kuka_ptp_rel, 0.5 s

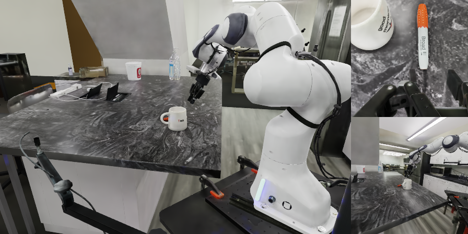R joints -34 56 8 -67 25 116 69, 702 -272 106, 19 45 -87, 92 -38 0, 45. Camera -264 569 524, 74 -56 -38, -60 -80 0

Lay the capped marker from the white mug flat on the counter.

PTP_REL {A1 0.15, A2 0.08, A3 -0.27, A4 0.20, A5 0.21, A6 -0.13, A7 -0.10}
GRIP(44.2)
